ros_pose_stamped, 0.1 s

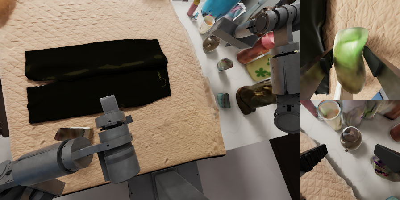R 708 -290 118, 41 -29 -87, -57 -82 1, 96. L 378 255 68, 0 -1 -100, -98 -17 0, 48. Camera 356 238 646, 17 -22 -96, -18 -97 19
right_pose: {position: {x: 0.7076, y: -0.2902, z: 0.1182}, orientation: {x: 0.923, y: -0.285, z: 0.247, w: 0.080}}
right_gripper: {position: 0.0959}
left_pose: {position: {x: 0.3780, y: 0.2553, z: 0.0684}, orientation: {x: 0.766, y: -0.643, z: 0.004, w: 0.006}}
left_gripper: {position: 0.0484}

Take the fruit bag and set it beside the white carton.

right_pose: {position: {x: 0.7066, y: -0.2930, z: 0.1125}, orientation: {x: 0.921, y: -0.290, z: 0.246, w: 0.080}}
right_gripper: {position: 0.0960}
left_pose: {position: {x: 0.3712, y: 0.2731, z: 0.0374}, orientation: {x: 0.766, y: -0.643, z: 0.000, w: 0.005}}
left_gripper: {position: 0.0415}
